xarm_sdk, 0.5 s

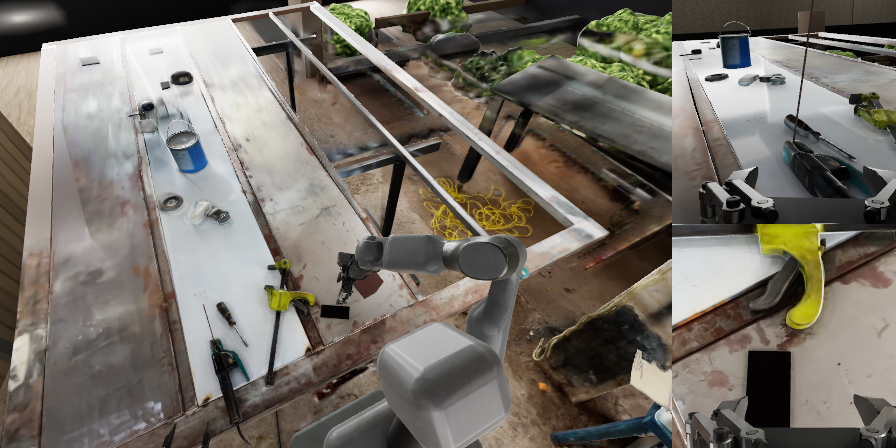R 497 -98 105, 20 27 -94, 88 -48 4, 88. L 293 447 143, 89 -38 -24, -40 -92 0, 89. Camera -13 156 1178, 58 -28 -77, -44 -90 0
right.set_servo_cartesian([496.8, -98.1, 105.1, 177.3, -19.3, 62.3])
right.set_gripper_position(841)
left.set_servo_cartesian([293.1, 447.4, 142.9, -178.9, -76.0, -24.4])
left.set_gripper_position(850)

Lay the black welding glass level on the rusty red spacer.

right.set_servo_cartesian([475.1, -79.4, 93.5, 179.6, -15.0, 59.6])
right.set_gripper_position(846)
